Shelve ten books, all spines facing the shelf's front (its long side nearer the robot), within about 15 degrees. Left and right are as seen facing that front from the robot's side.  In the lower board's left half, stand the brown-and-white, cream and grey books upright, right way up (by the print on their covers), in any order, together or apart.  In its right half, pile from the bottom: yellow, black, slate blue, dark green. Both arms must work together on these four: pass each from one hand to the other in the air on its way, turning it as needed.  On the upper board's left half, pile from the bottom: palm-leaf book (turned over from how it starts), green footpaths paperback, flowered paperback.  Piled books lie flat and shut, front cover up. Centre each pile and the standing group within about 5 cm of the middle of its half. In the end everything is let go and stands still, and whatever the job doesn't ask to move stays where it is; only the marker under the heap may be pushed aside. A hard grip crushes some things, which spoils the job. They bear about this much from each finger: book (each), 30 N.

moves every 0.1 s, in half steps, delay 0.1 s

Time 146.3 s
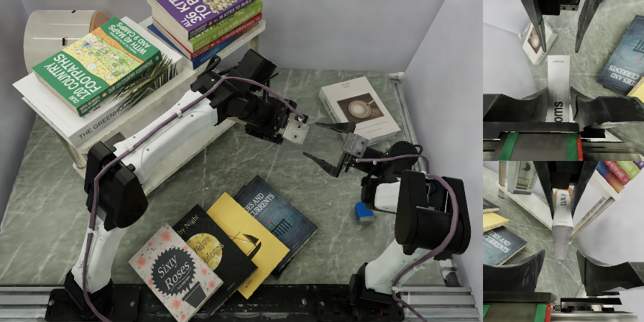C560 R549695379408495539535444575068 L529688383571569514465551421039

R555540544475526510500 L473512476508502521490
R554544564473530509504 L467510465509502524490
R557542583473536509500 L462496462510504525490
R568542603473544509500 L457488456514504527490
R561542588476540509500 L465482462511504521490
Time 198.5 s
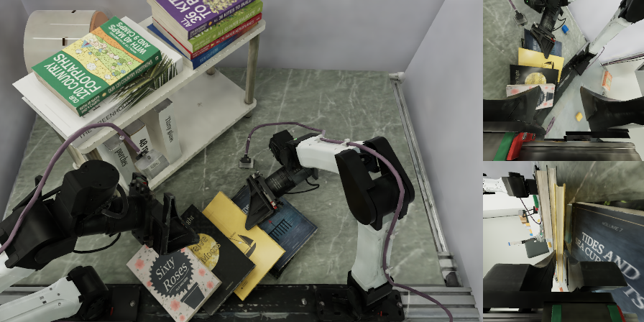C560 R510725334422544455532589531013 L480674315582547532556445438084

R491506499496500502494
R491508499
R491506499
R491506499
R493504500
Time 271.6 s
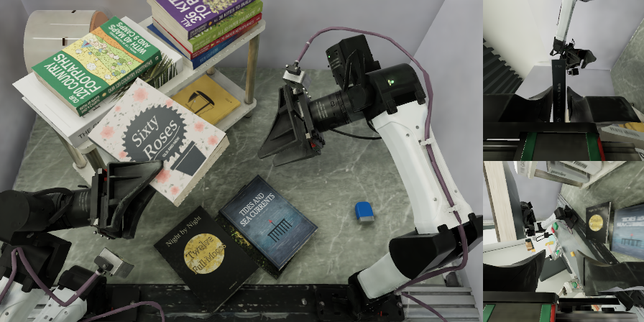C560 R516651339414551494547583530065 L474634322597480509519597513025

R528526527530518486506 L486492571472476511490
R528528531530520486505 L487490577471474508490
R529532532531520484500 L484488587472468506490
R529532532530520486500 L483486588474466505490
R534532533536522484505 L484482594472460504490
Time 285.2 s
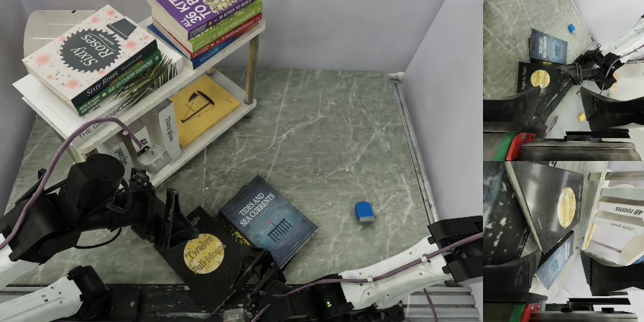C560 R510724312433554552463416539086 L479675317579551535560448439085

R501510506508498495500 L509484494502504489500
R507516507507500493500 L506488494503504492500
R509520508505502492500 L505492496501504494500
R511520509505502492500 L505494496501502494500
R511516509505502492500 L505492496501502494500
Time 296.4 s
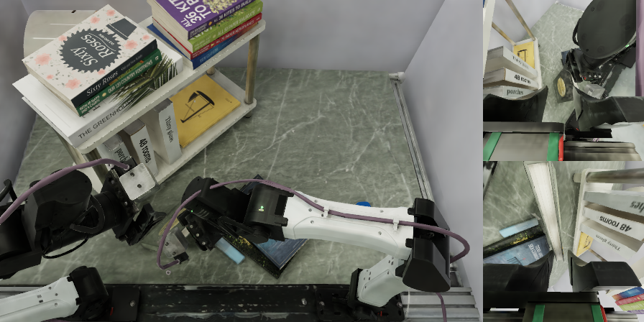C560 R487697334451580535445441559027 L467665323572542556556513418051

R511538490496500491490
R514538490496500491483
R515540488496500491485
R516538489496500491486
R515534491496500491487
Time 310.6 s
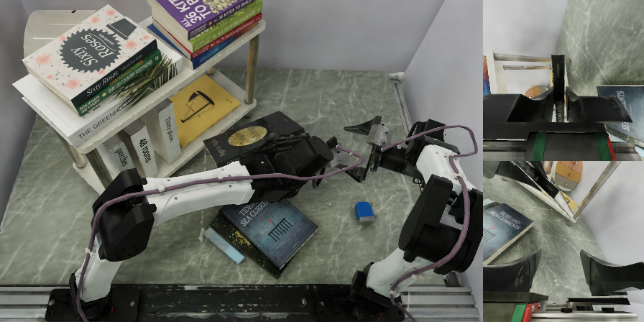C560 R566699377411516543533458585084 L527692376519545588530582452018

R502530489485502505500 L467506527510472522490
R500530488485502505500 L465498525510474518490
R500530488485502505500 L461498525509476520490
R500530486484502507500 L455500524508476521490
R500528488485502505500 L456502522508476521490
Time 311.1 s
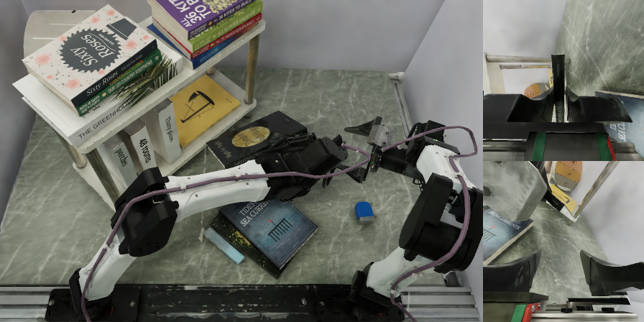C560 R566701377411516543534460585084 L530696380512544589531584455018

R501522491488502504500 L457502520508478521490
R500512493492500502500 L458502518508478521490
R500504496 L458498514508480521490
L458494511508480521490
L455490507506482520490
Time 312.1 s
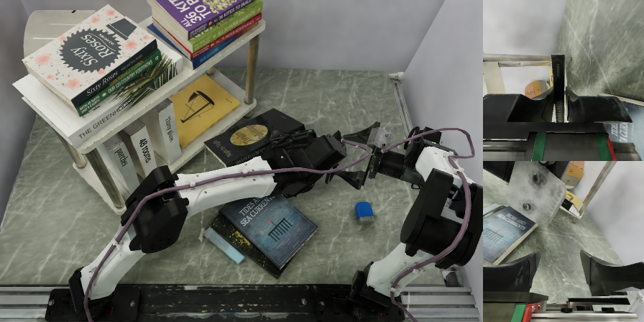C560 R566704375411516542536468588084 L529698383505543590530585457018

R503496507505500496500 L473492502506490513490
R501498503 L482496498504494509490
L491500499501498506490
L497502498
hold
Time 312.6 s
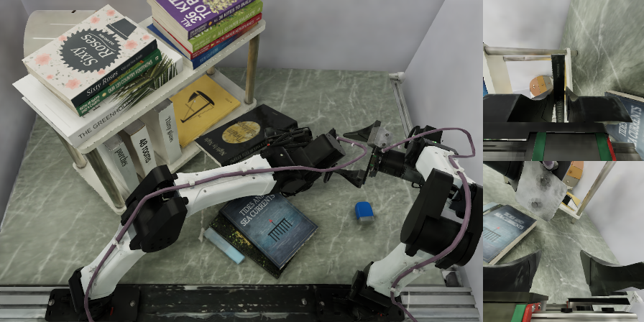C560 R567704376411516543535465587084 L525696383498541591528588461018

L501504498
L501504498
L501504498
hold
hold
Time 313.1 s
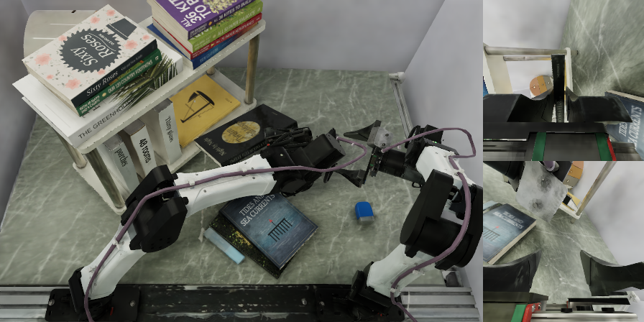C560 R567703376411517543535464587084 L525696383498541591528588461018

L501504498
hold
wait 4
L493500512500496500490
L481502523499492502490
L472504537499488502490
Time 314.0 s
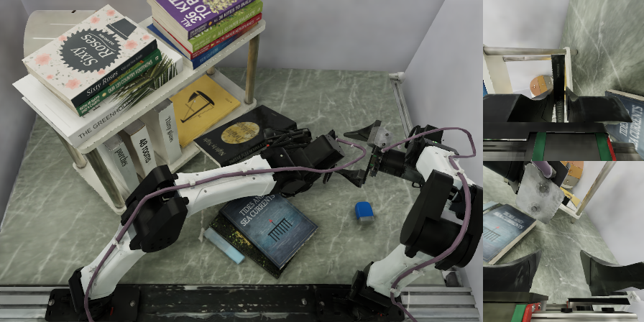C560 R567703376411517543535465587084 L524697383498541591526588461018

L464506546498484503490
L460508560498482503490
L457508565499480502490
L465502575502480497490
L471496584504482493490
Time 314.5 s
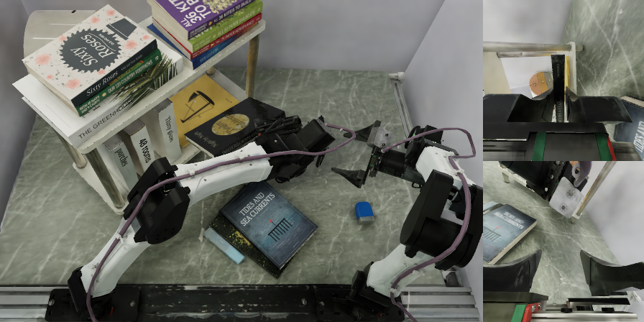C560 R567704375411517543535465587084 L518698393489542590528588462018

L465494582504488493490
L452496576502494497490
L461498551
L461500551
L463490555501506494490
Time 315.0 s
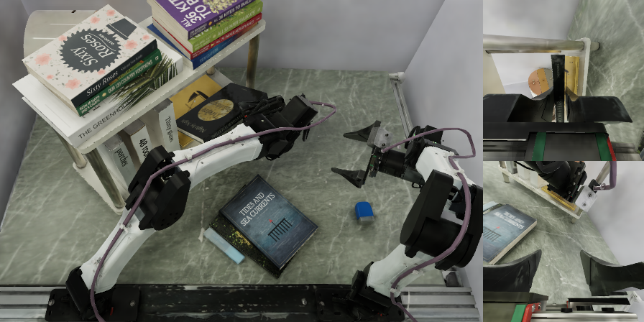C560 R567704375411517543535465587084 L508701407480541589530589466018

L478480543504508490490
L468466551505506489490
L460460557506506487490
L469460546506506487490
L468464544506504487490
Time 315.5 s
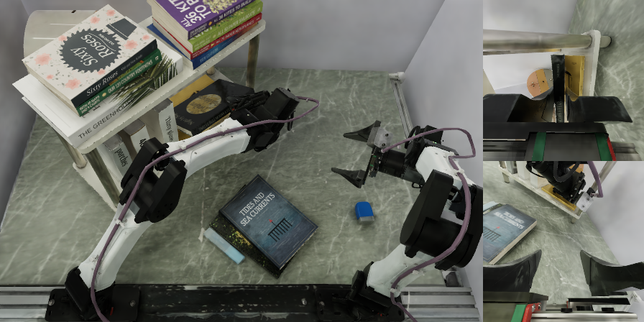C560 R567704375411517543535465587084 L500705415478542588528589465018

L472466541506504487490
L483476532506506487490
L488484528506506487490
L496490518504506486490
L500494514503508488490
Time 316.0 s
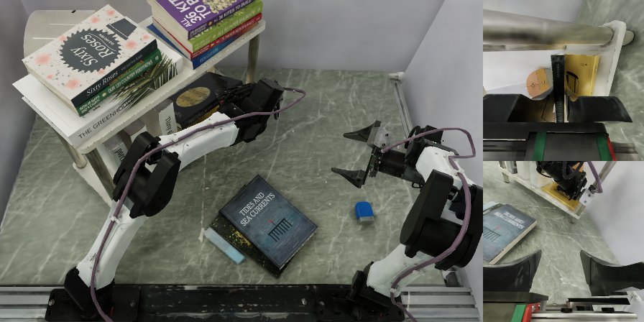C560 R567704375411517543535465587084 L493705421477540589529590467018

L502498508499508490509
L501504506495508492500
L499494506495508492517
L496482510495508492517
L500480512499506487525
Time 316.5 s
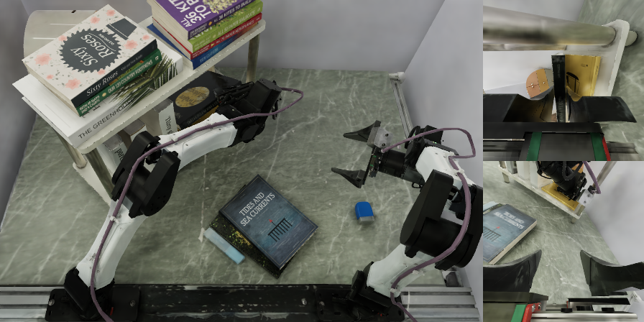C560 R567704375411517543535465587084 L493706422477539589528590468028

L504476512503504483513
L512492507503504483509
L518510502503506483500
L520540494497506482500
L524566484492508483500
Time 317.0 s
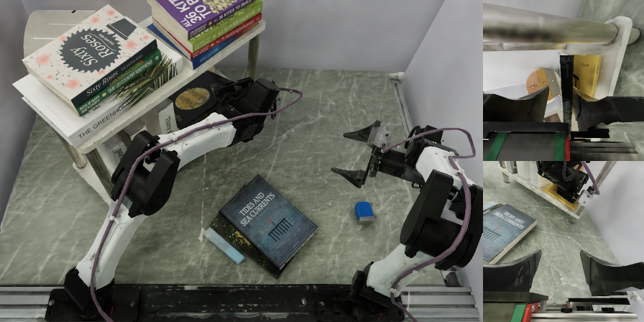C560 R567704375411517543535465587084 L492708422476540589527590467047

L525556487492508483500
L528548489482508472500
L527540491470506460500
L531522496469504455500
L529502502473502453500
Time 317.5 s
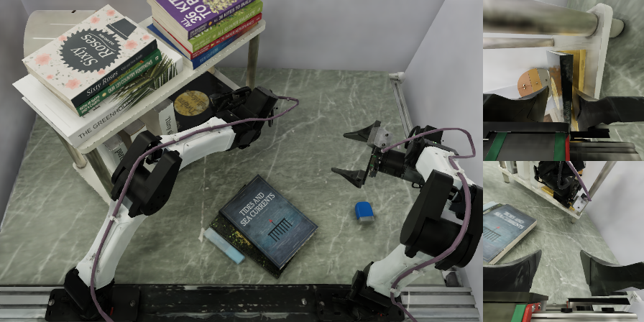C560 R567704375411517543535465587084 L492714420480549585533585459047

L535506493482500461500
L540524480485502472500
L546536472488504478500
L545532476490504482500
L546530479492506483500
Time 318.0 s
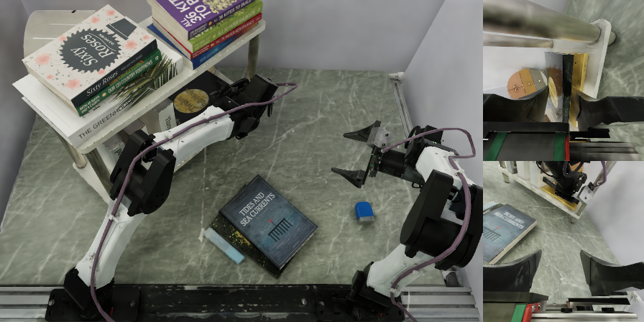C560 R567704375411517543535465587084 L494711419483554582543579457047

L543530480491506485500
L539532482492506486500
L539534482491504487500
L538536481491504487500
L539538479491504487500
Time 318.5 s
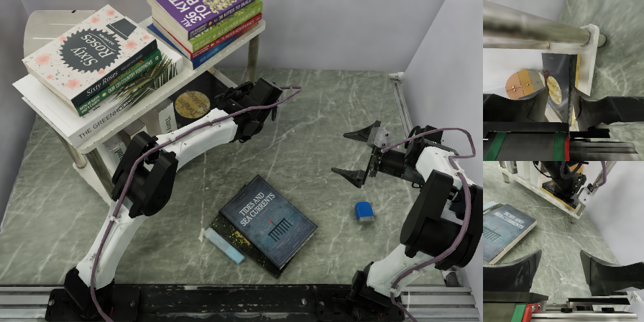C560 R567704375411517543535465587084 L496712417485555582543579456048

L535540482490504489500
L530538486490504489500
L526538488492502490500
L524538489492502490500
L524538489490502489500
L524538489490502489500
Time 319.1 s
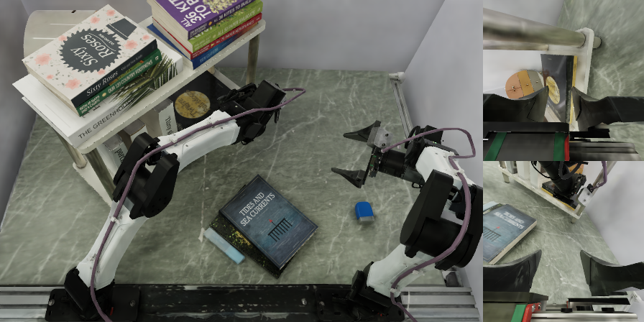C560 R567704375411517543535465587084 L498712416486555583544578456048

L522538490491504492500
L520530491493504493500
L515516495494504494500
L508504498496504495500
hold
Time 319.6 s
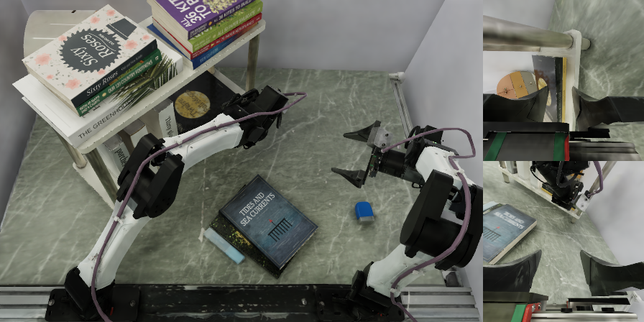C560 R567704375411517543535465587084 L501717415488558581546575453048

L499496502
L496494502
L496492502
L496492502
L497492501
L497492501
L499492502
L499494502
R496510495484500499492 L499488487
R491522492467500500492 L500482474501498503500
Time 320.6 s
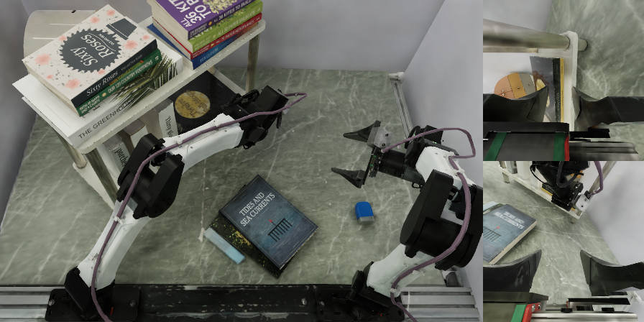C560 R567704375411517543535465587083 L502718414490559580547574451048

R486532489452500501481 L505476451499502502500
R484538488442498499486 L509468433498504499500
R485538490439498500481 L513468411497510498491
R486536492438498497485 L517466405498514496491
R489528491452500498488 L509474428498510496493
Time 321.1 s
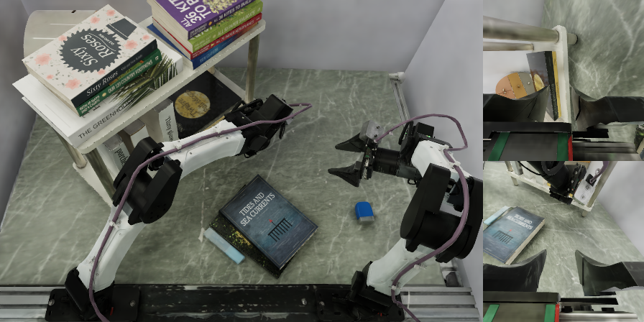C560 R564709374410526536534487593057 L504716405493561579542573447042

R489526488452500498482 L510488431496512495494
R489526488450500497486 L511500429494516494494
R492520495459500498490 L505508435493514496500
R488522493454498497485 L510502431494516494494
R487524490453498496490 L522496427496520491495
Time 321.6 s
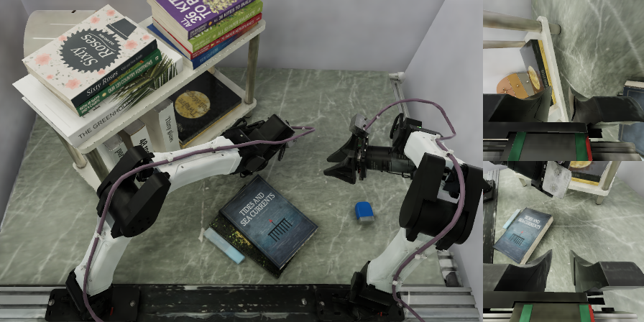C560 R560714372410535527532512594034 L504716391498565576535571439032

R491518492459498498489 L516498437495516492500
R489522488455498496485 L516500430495520492494
R488522485451500495490 L517504428495522492494
R490518489458500495491 L509508437494518494500
R487520490455498496491 L511508429494522494494
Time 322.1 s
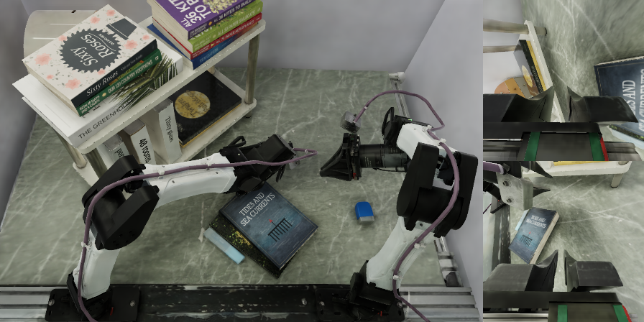C560 R558718370410540516531533589010 L506718377507568572529568433023

R487520487453498496490 L515506427495522492495
R492516490460498496500 L508508439494520494500
R488518485455498496500 L511508429494522494494
R487518483451498495500 L512510427495524492494
R489514488458498495500 L507512436494520494500
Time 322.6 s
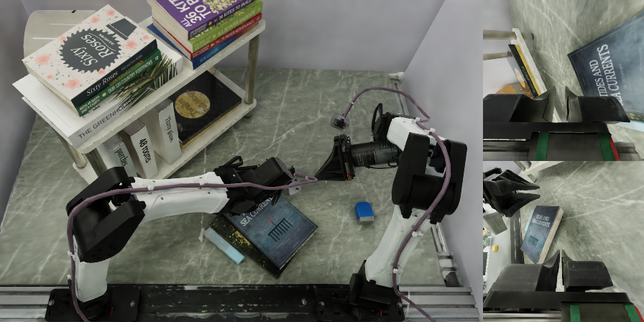C560 R555722368410544504530554579000 L507720363518572568520565426012

R485518486455498496500 L508514427494524494500
R484518481451498495500 L511512426493524493500
R488512485458498495500 L504514437494520494500
R486516484454498495500 L507514429494524494494
R486516482452498494500 L507516424493526493494
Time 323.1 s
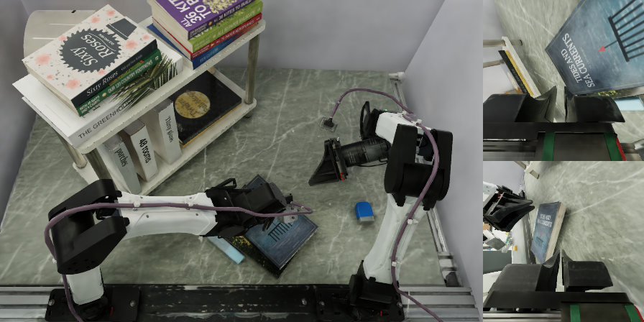C560 R551726366411544492529571564000 L507723350527574561510561422009

R488512485458498495500 L504514437494522494500
R484516481454498495500 L508514427493526493496
R482516479452498494500 L512512427494528491500
R485512483459498493500 L509512437495524492500
R481516486461498495500 L515516441495524490500
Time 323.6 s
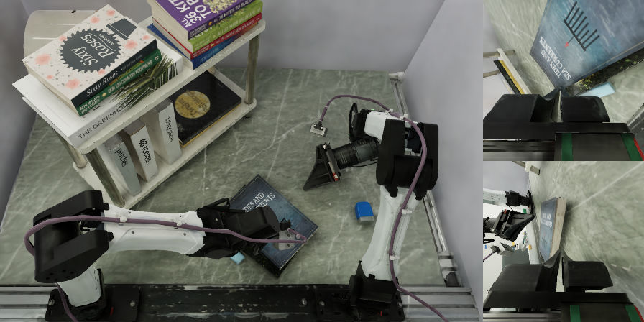C560 R548730364411542482530582548000 L507725338536576554500558419000

R481516486465500495500 L521518454497522486500
R480516490468502494500 L521522459497520486500
R482516491471502494500 L522520462497518489500
R485510490477500495500 L517516473498514492500
R489510491483498497500 L509514482499508494500
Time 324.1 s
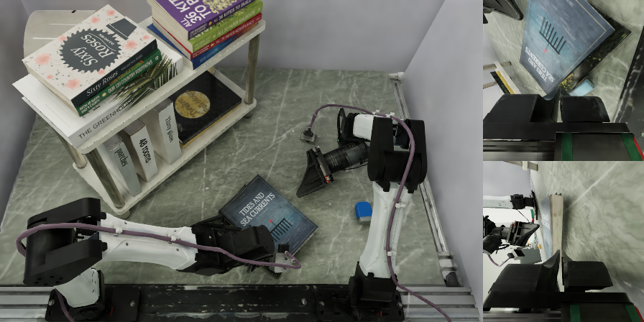C560 R544733361412540474531589533000 L510729330545575548492557418000

R491508492489498498500 L499520490498506499500
R492506490489496498500 L494524491498504503500
R491506487491496499500 L492526490498504503500
R491508485488496500500 L489530491499504506500
R492508486488496500500 L489532491499504506500
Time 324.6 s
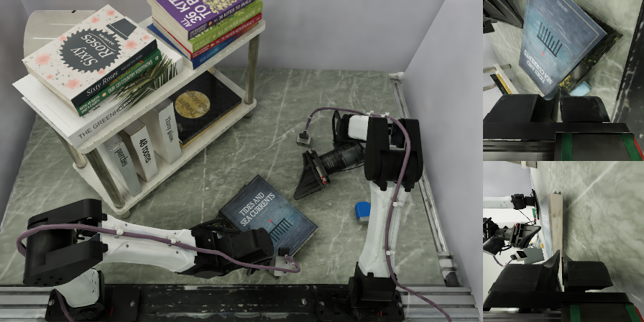C560 R542734360413540472532590530000 L510730329546575547492557418000

R496506488489498498500 L492528490497504505500
R497504489491498499500 L495524492498504503500
R499502490491500499500 L495524492
R499502490493500500500 L495524492
R499502490493500500500 L495524492
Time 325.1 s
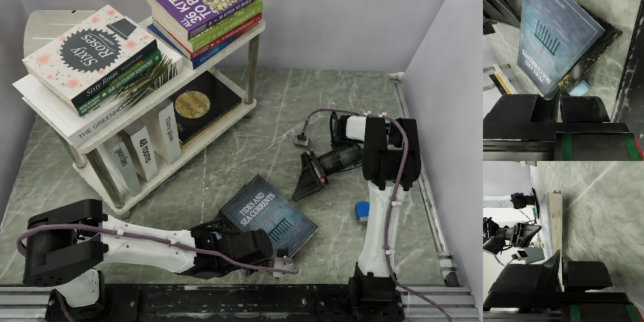C560 R542735359413540470531590529000 L509731328546575547491556418000

R500502493493500500500 L495522492
R499500494494500499500 L498512496
R499500494 L501504498
R499498497
R499498497
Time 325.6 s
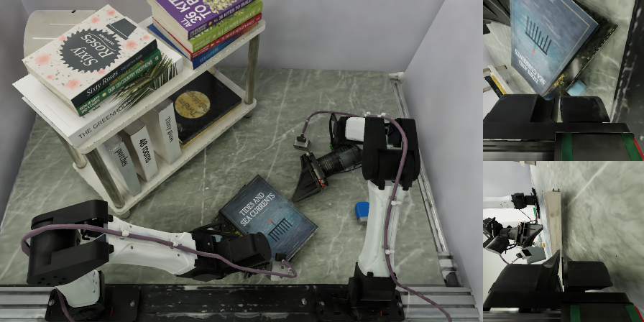C560 R541735359413539469532591527000 L509734327545577545489555418000

R501498498
hold
hold
hold
hold
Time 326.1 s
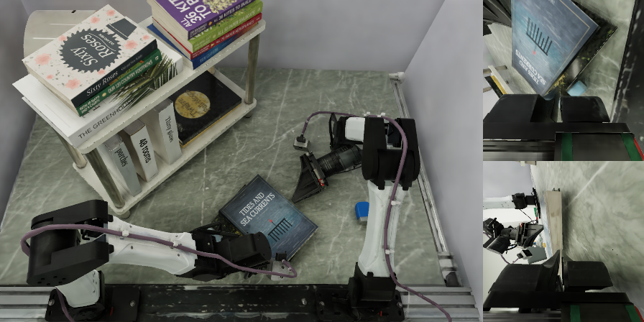C560 R541735358413539469532591526000 L509734327546577545489556418000

R496506500504500500500 L506506506502498501500
R488510500508500503500 L514512511503498499500
R484512495508500503500 L514516511
R482510496510500504500 L514514511
R485504505511502502500 L510508511
R489500514512504503500 L503512507503498499500
R488496516514504504500 L500512504
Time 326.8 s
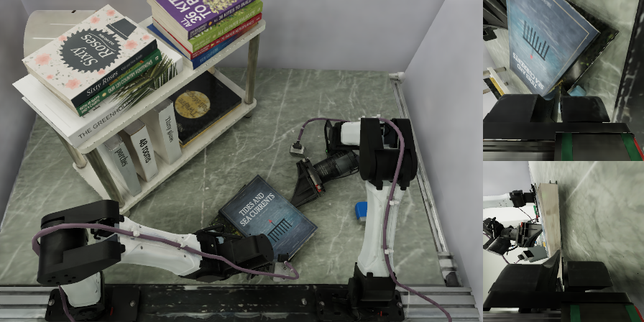C560 R540738355414539467532592524000 L511736328546576546489557418000

R485494512514504504500 L494512501
R483490504511504505500 L495510504
R481484500508502505500 L496508507501498503500
R483478501507502507500 L497508508502496501500
R485478502506504506500 L502504508501496498500
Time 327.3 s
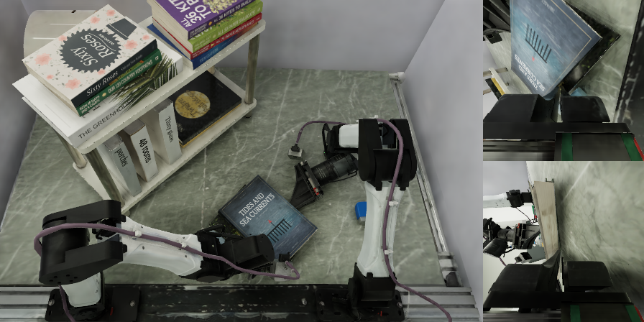C560 R539739353415540467533591525000 L511736328547575547489557419000

R486476503503504507500 L506498509502496497500
R486476503500504507500 L510496511503496495500
R486476503500504507500 L511494512504496493500
R486474503500504507500 L511494512504496493500
R486474503500504507500 L511494512504496493500
R488476504500504507500 L511494512504496493500
R486476503500504507500 L510494511504496493500
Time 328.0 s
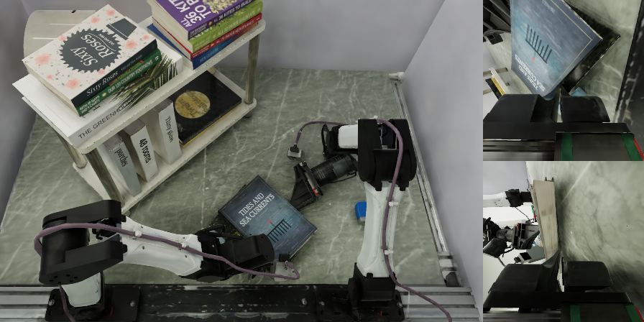C560 R538740353415540467533591525000 L511736328547575547489557419000

R488476504500504507500 L511494509503496495500
R488476504500504507500 L507494507
R492478505500504504500 L506494506
R496484502 L504494505
R499490502 L502494504
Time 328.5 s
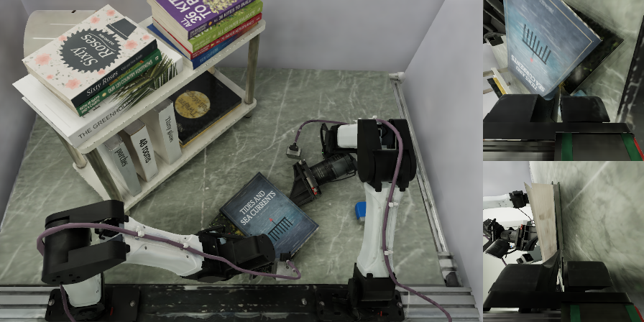C560 R537737353413538468530592525000 L512736329548573548491559420000

L502494504
L502494504
R503504499 L502494504
R503504499 L502496504
R503506499 L502496504
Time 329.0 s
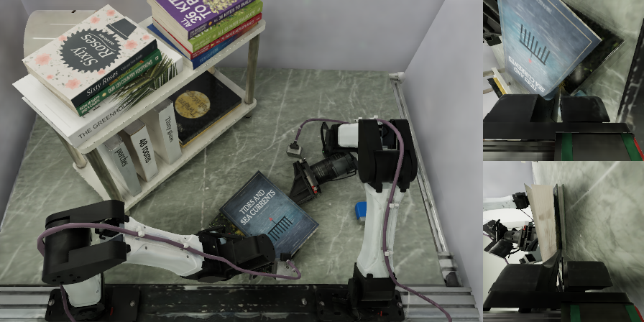C560 R536736353413537468530592524000 L512736329548573548491559420000

R503506499 L502496504
R503506499 L502496501
R503506499 L500496500
R503506499
R503506499
R503506499
R503504499
R501496498
R500486496498498499500
R500478496498498499514
R499470497498498499507
R499464497500498500519
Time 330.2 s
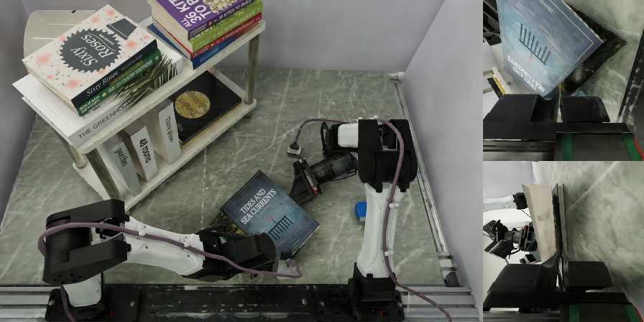C560 R536735353413537468530593523010 L513736330547574549491559420000

R500460500503498499511
R496458500506498499526
R494456499506498499516
R490456496506498499512
R489458491
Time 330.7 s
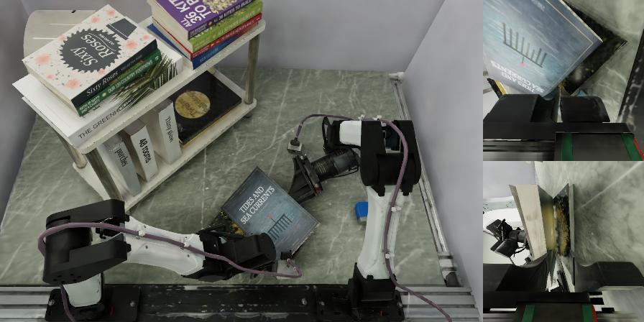C560 R536730353413537468530592524034 L513736330547574549491559419000

R489460488
R487462487
R484460488
R482460487
R481460486502502501500
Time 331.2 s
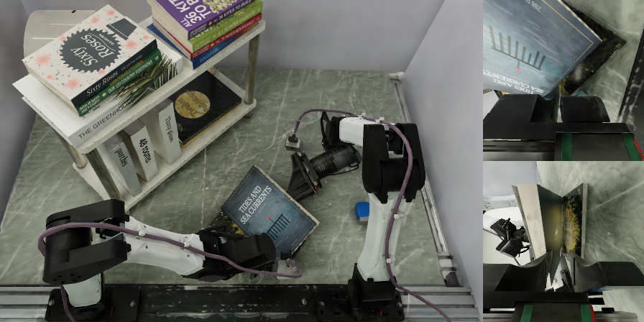C560 R534724351414539467531591526035 L513736330547574549491559419000

R477458483
R475460484
R471462489503504502500
R469466490505504503500
R466468490507504504500
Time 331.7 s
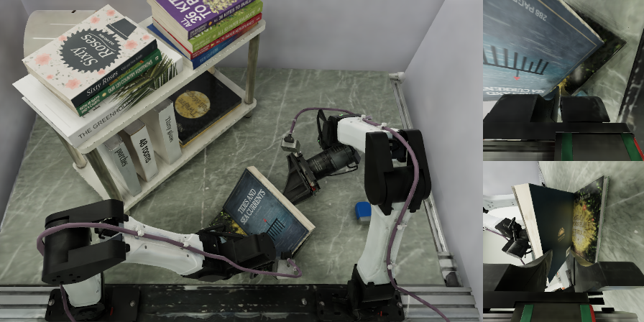C560 R530717345415540466533591524035 L513735330548573549492559420000

R471474494508504505500
R477482500508504505500
R482488503508504505500
R483492504511502505500 L498504499
R485492502511500505500 L498504499
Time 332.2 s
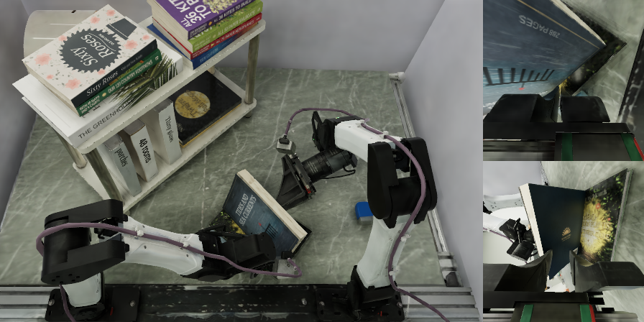C560 R527713342415540466534591523035 L513735330548573549492559420000

R485492505513500506500 L498504499
R489496510513500506500 L498504499
R492500514512502507500
R493502515512502507500
R495502516513502506500
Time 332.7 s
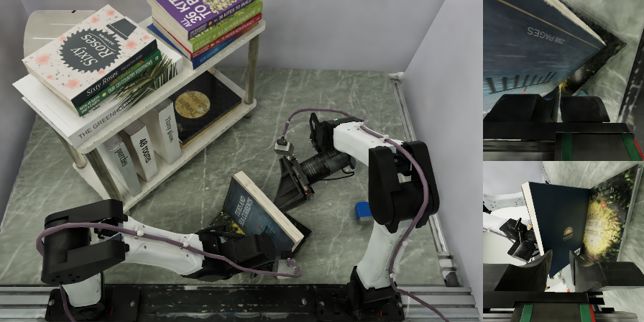C560 R526712340415540466534591523035 L513735330548573549492559420000

R494502517513500506500
R495500516511500505500
R497500512510500504500
R497500508506500501500
R499500506
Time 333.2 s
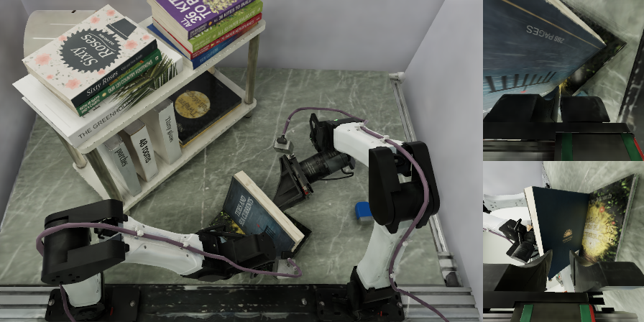C560 R525712342414540468532591527035 L513735330548573549492559420000

R500498504
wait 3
R506494501
R511490502500498500500
R516484505
R517480503496498500500
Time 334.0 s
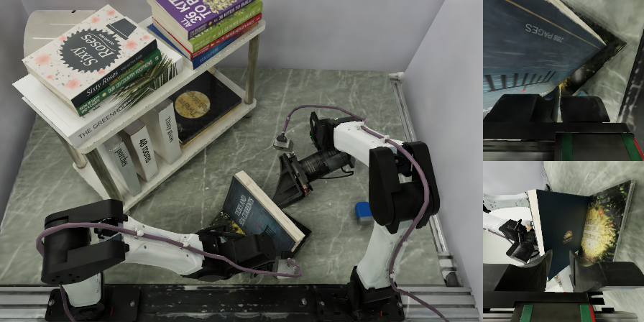C560 R525711343414540468531590529035 L513735330548573549492559420000

R520478505494500499510
R522480507494500499510
R517484506495500497512
R514488504497500498506
R512498500
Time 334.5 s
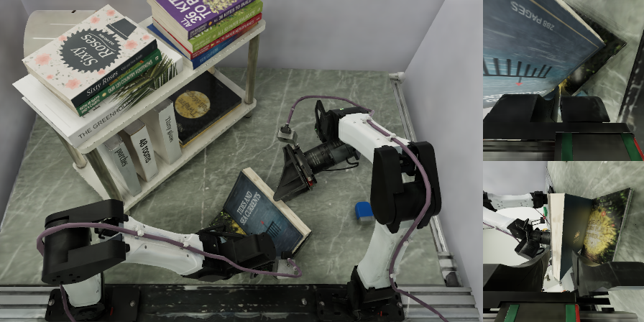C560 R526706345413539469530590530048 L513735330548573549492559420000

R509502496493498496500
R509504496493498496500
R509504496493500496500
R509508496493500496500
R509508496493500496500
